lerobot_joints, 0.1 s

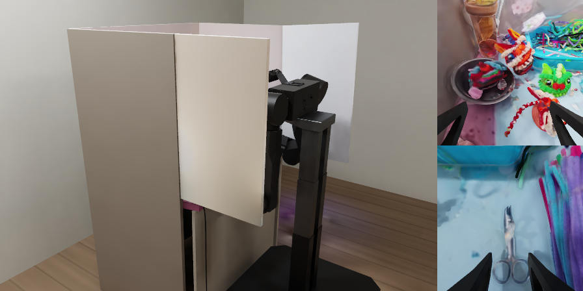R joints -16 10 21 -96 -8 -23 78, 470 -173 36, 52 -2 -86, -4 -100 0, 42. L joints -1 -5 1 113 6 0 -44, 444 222 119, 92 -2 -38, -2 -100 1, 99. Camera -660 1460 798, 55 -76 -34, -81 -58 0
{"right_j1.pos": -16.1, "right_j2.pos": 9.7, "right_j3.pos": 21.0, "right_j4.pos": -95.7, "right_j5.pos": -7.6, "right_j6.pos": -23.2, "right_j7.pos": 77.5, "right_grip.pos": 42, "left_j1.pos": -1.4, "left_j2.pos": -4.9, "left_j3.pos": 1.3, "left_j4.pos": 112.5, "left_j5.pos": 5.9, "left_j6.pos": 0.2, "left_j7.pos": -43.7, "left_grip.pos": 99}

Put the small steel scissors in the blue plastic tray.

{"right_j1.pos": -17.4, "right_j2.pos": 9.3, "right_j3.pos": 20.9, "right_j4.pos": -92.9, "right_j5.pos": -8.1, "right_j6.pos": -23.1, "right_j7.pos": 78.8, "right_grip.pos": 31, "left_j1.pos": -1.4, "left_j2.pos": -4.9, "left_j3.pos": 1.3, "left_j4.pos": 112.5, "left_j5.pos": 5.9, "left_j6.pos": 0.2, "left_j7.pos": -43.7, "left_grip.pos": 99}
